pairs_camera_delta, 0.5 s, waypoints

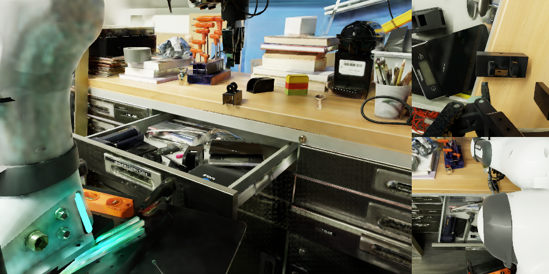R 78 -212 912, 0 94 35, 36 -33 87, 53. Camera 584, 0 -94 -35

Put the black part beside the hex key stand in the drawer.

position x=+0 y=+66 z=+28 rotation rx=+0.0 ry=+2.7 rz=+0.5 grip=-1
